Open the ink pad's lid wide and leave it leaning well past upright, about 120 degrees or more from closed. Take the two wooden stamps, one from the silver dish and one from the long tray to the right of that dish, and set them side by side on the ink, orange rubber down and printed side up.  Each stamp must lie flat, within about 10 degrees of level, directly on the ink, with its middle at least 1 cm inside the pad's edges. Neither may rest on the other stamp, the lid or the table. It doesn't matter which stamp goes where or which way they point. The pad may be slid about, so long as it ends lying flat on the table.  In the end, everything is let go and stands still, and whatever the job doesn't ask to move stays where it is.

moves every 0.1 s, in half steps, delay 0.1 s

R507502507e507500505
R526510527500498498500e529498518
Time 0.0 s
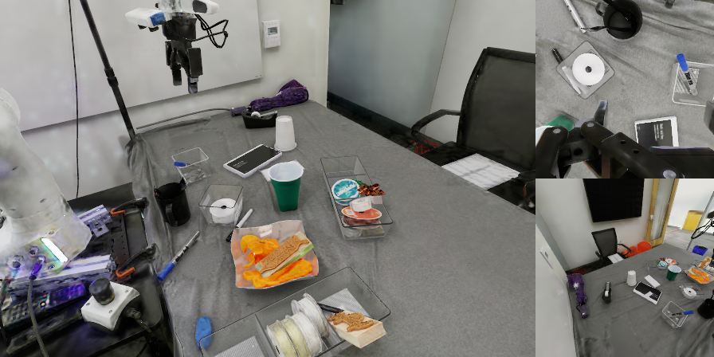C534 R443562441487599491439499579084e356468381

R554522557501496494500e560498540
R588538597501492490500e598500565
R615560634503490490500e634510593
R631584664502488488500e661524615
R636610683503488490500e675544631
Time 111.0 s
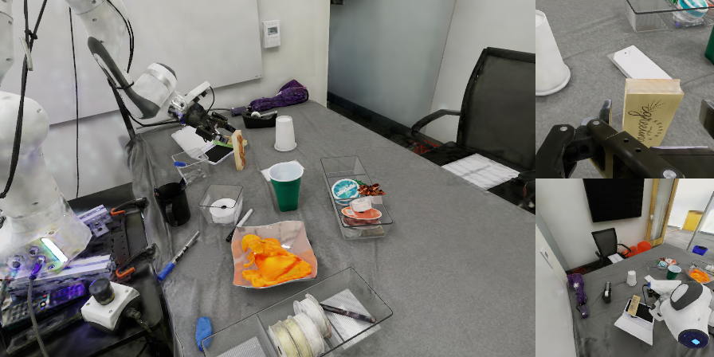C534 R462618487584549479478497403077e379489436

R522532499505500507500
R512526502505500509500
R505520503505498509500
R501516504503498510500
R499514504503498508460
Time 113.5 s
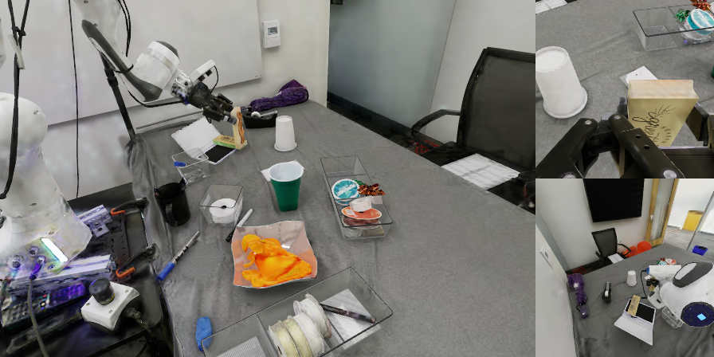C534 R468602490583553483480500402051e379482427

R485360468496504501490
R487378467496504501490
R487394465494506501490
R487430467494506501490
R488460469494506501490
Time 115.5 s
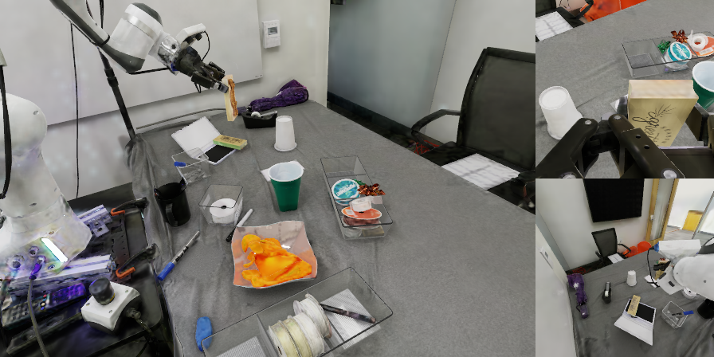C534 R466574486583553481478498402051e373472408

R504502501
R502502502
R503502504
R503502504
R503502504
R502504502500502502490e503502504
R502508498499504504490e503502506
R501516490497508510490e505504507
R502524482496512517490e509504509
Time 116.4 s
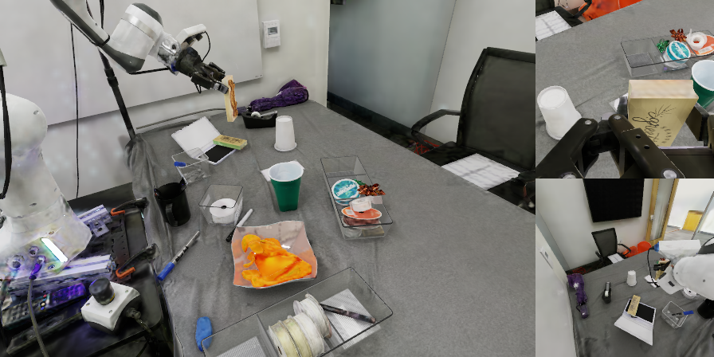C534 R465575485582554480477498403051e373472409

R502532473495516523490e514506510
R502538467494518529490e518506512
R497544466495522535490e522508513
R490550469496522541490e524510515
R482554472498524545490e528512516
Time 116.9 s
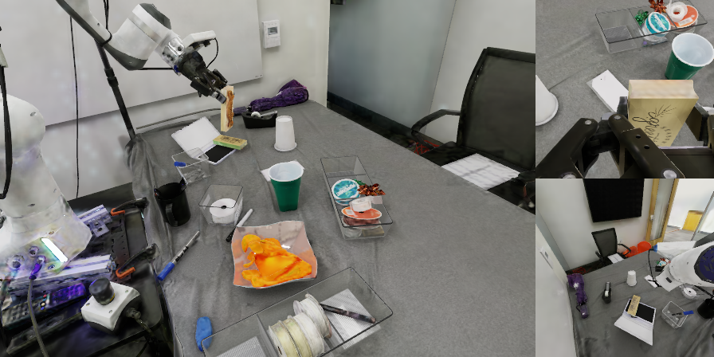C534 R464582479569566470467491406051e375473410

R477558477501524550490e530512516
R472558484503524554490e534514515
R467558492508522559490e538514515
R462554503512522561490e542516512
R460548516519520562490e544516510
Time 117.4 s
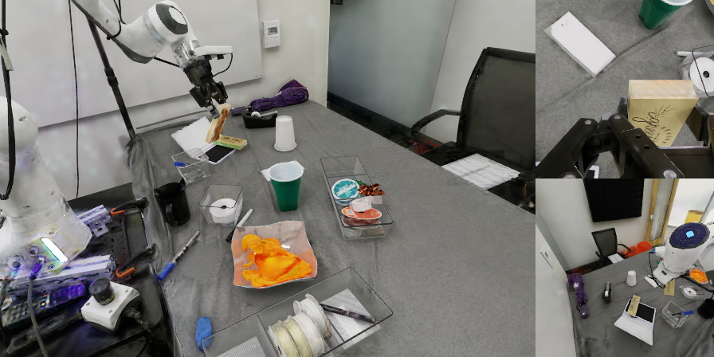C534 R457593474537585462456480412051e380474412

R457540528525518561490e545516508
R459532542528518561490e547516506
R463520552534516560490e547516502
R468510563538514557490e548518499
R477500570544514553490e548518497
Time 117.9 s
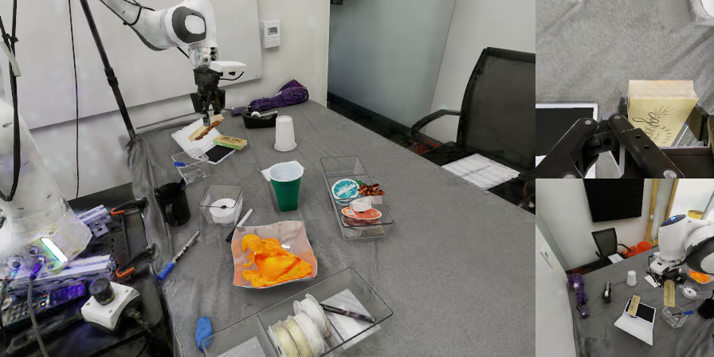C534 R447601479496597475453476415051e386477413

R486490575545514548490e548516493
R492482576546514542490e545516492
R500474575548512538490e543516490
R508470572545510532490e541514488
R513466565542510529490e537514489
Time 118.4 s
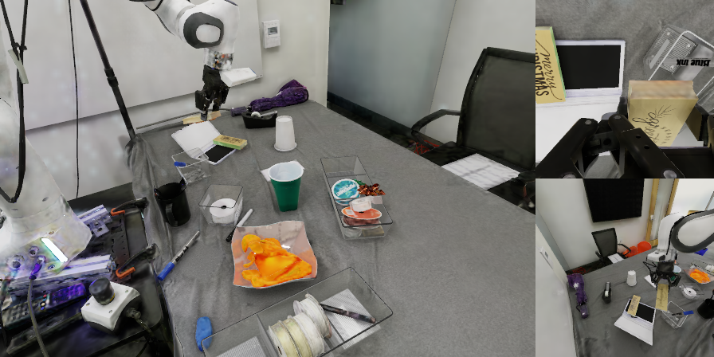C534 R442600492467594504450486415051e393479412

R518464558539508523490e533512487
R519466550535508517490e529510488
R520470540528506514490e525508489
R516478526519504509490e519506491
R514484516513502506490e513506494
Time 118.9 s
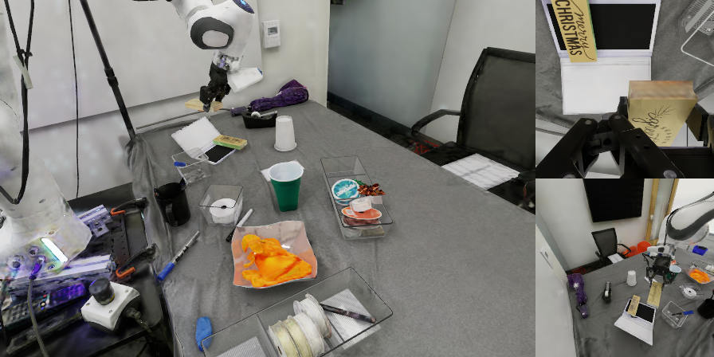C534 R444595501457587525446497416051e397481410

R512488511508500503490
R509490507506500501490
R509492505506500501490
R508492503506500501490
R510494501
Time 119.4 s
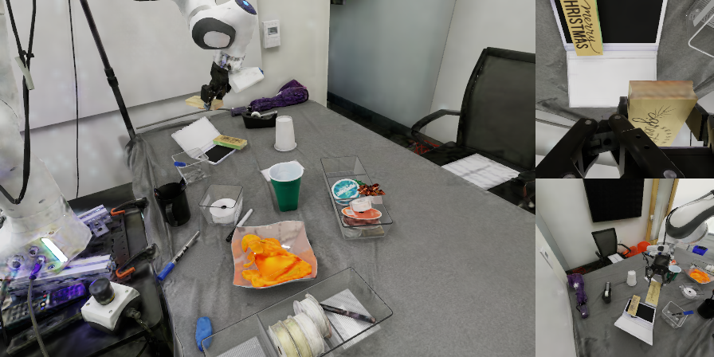C534 R444594502456585528445499416051e398481410

R508496499
R504498499
hold
hold
hold
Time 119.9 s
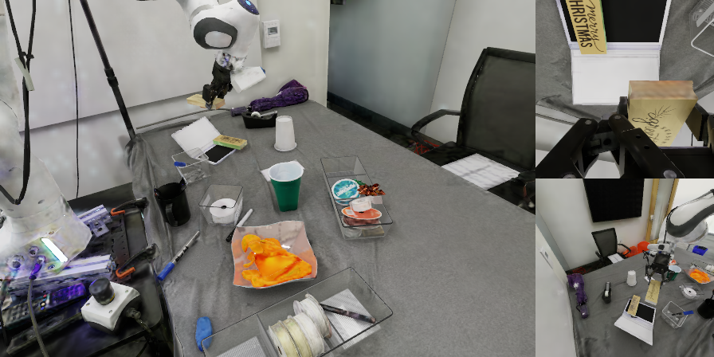C534 R445593502455584530445501416051e399481410

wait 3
R502528500
R502556500
R502584500
R504602501
R506610503
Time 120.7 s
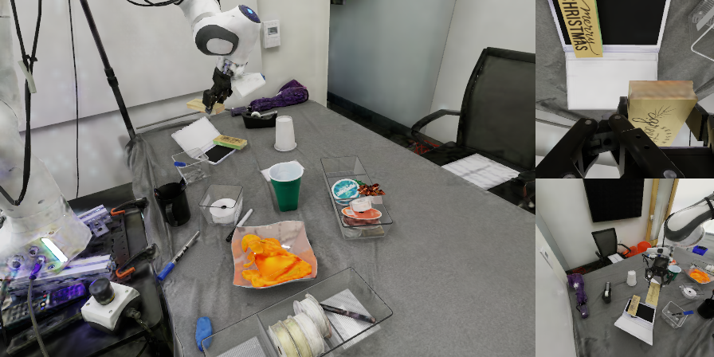C534 R445597502454584529446499416051e401483410

R506610503
R505608503
R503604504501502494490
R503604506501502494490
R503604506499500494490
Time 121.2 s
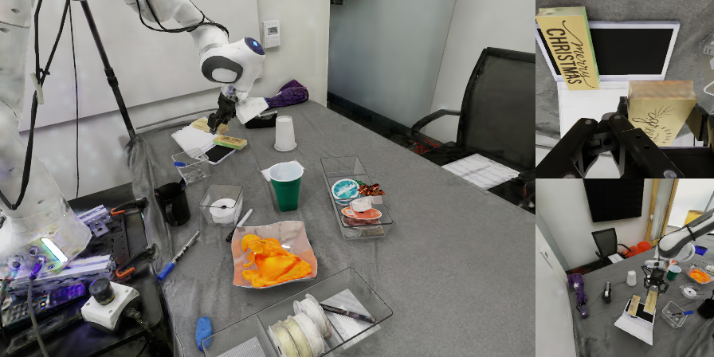C534 R445616502452583529446498416051e409490415

R503592508499500492490
R507584509501500492490
R510578511501500492490
R510570511501502492490
R510564511501502492490
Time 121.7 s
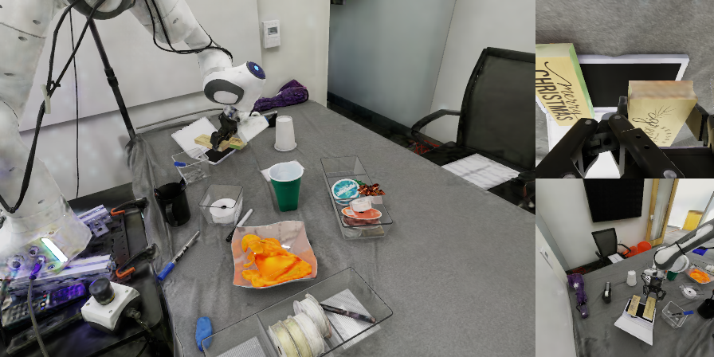C534 R444634501452583529446498416051e415498419

R509552509501502492490
R509540509499500492490
R509532509499500492490
R509528509499500492490
R509522507499500492490
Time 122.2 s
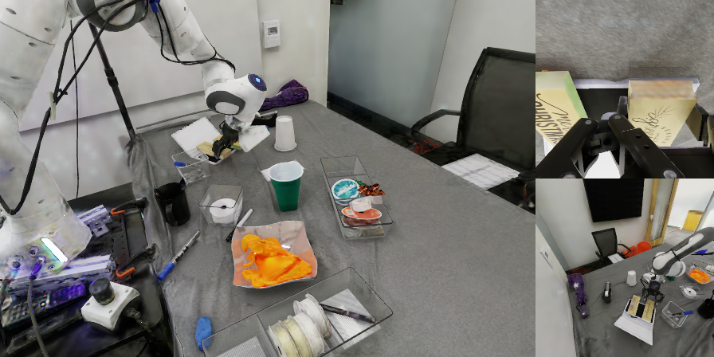C534 R444641502452583530445498416051e418503420

R509518505499500492490
R508514503499500492490
R508510503499500492490
R508510503499500490523
R506508501499500492523
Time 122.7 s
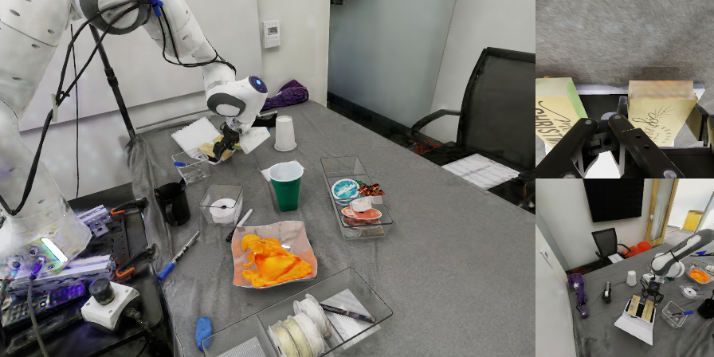C534 R445643502453583530445499416051e419504421

R502506498499500494523
R499504496500500498517
R499502492500500498509
R499502492
R497500494
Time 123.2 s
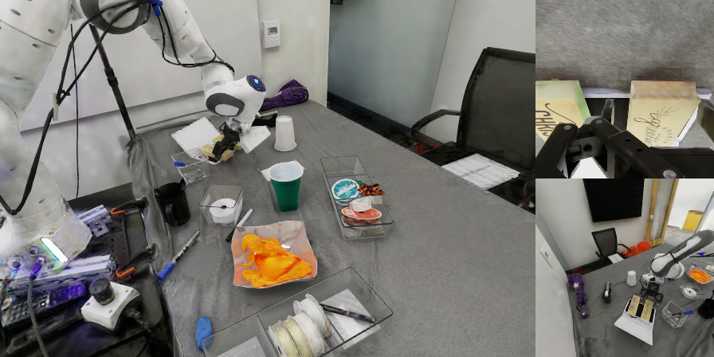C534 R446644503455584530445501416074e418505422

R495498497
R498496498
R498496498
R498494500
R498494500
R502468498
R505442495
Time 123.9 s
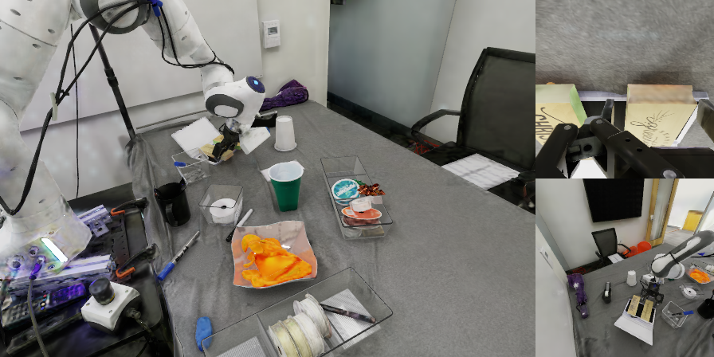C534 R445644502455584530445501416074e418504422

R507410493498500502510
R505386489498500502510
R500364484497500505508
R495352480495500507500
R491364479495502507500
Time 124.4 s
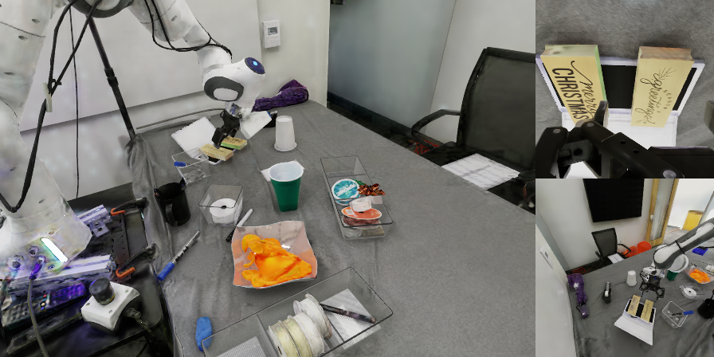C534 R448628504457585531446504416084e413496419

R491384477495502507500
R489428477493502505500
R489464477493502507500
R489490479493502507500
R492500483493500507500
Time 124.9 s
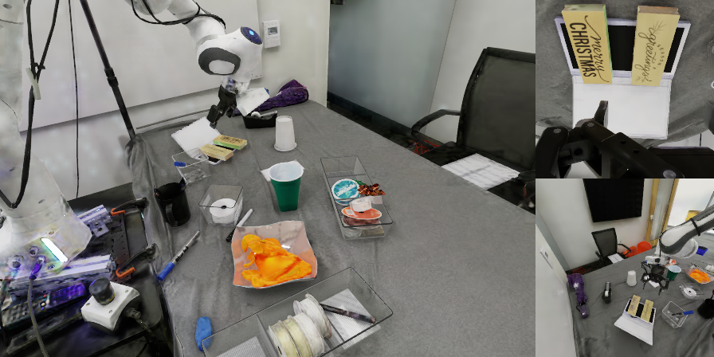C534 R448611503458585532446504416084e406487414

R494502485493500507500
R498498486495500507500
R501498490495500505500
R503498494
R504498499
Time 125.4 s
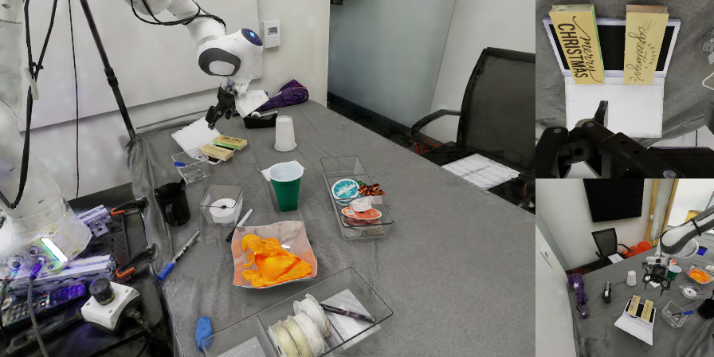C534 R447611501456584530445501416084e406487414

R503498504
R503498506
R501500506
R501502506
R499504504
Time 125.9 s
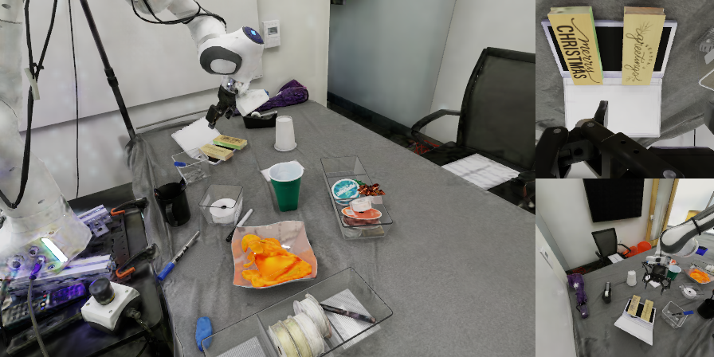C534 R447611501455585529446500416084e406487413

R500504502
R500504502
R502504502
R502504502
hold
hold
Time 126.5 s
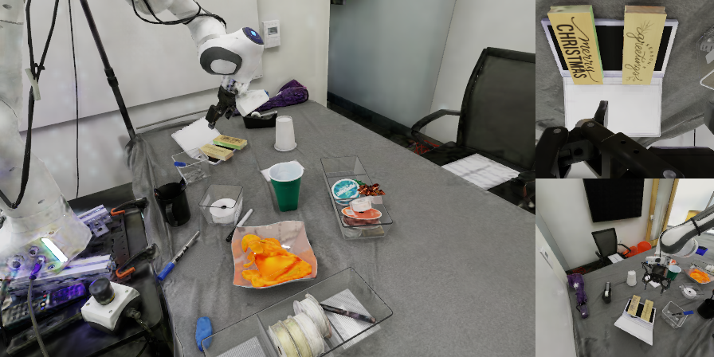C534 R447611501455584529446500416084e406487414

hold
hold
hold
hold
hold
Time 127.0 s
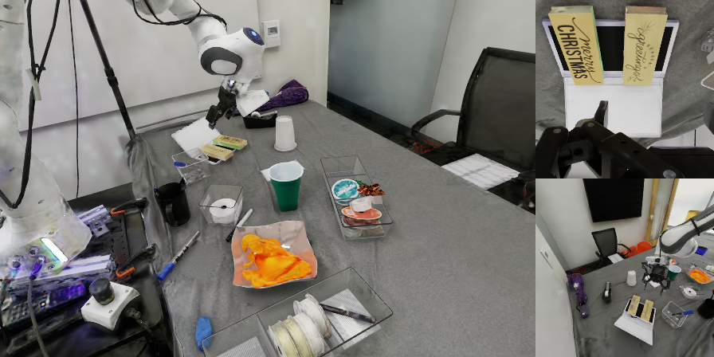C534 R447611501455584529446500416084e406488414

hold
hold
hold
hold
hold
